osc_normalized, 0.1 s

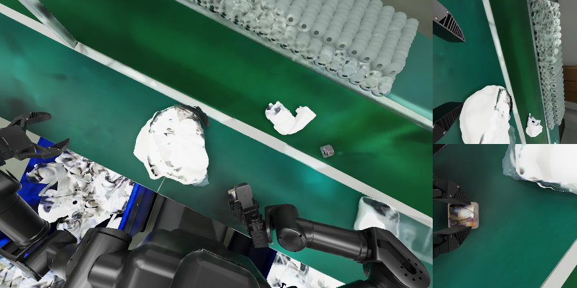R 225 -94 49, 25 20 -95, 61 -79 -1, 35. L 263 533 215, 70 -43 -57, -52 -86 2, 94. Camera 277 92 880, 15 -5 -99, 33 -94 9

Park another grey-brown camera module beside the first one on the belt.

[0.130, -0.092, 0.025, 0.013, -0.005, -0.051, 0.63, 0.000, 0.000, 0.000, 0.000, 0.000, 0.000, -1.00]
